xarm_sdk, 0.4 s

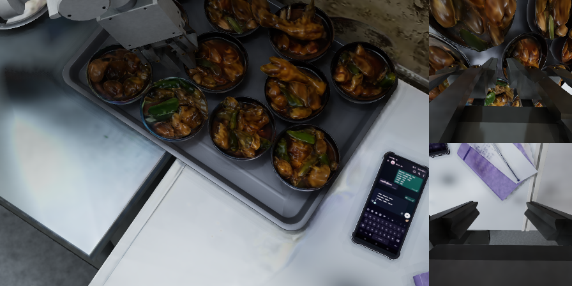R 406 -474 178, 3 1 -100, 0 -100 -1, 74. L 626 156 64, 20 -25 -95, 60 -73 33, 15. Camera 236 -162 1043, 29 19 -94, 55 -84 0
right.set_servo_cartesian([405.6, -473.7, 177.9, -179.3, -1.6, 0.2])
right.set_gripper_position(850)
left.set_servo_cartesian([626.4, 155.8, 63.6, 161.0, 0.4, 39.6])
left.set_gripper_position(172)

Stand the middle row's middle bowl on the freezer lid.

right.set_servo_cartesian([405.4, -473.7, 177.6, -179.4, -1.6, 0.2])
left.set_servo_cartesian([626.7, 155.4, 59.1, 161.0, 0.2, 39.2])
left.set_gripper_position(176)
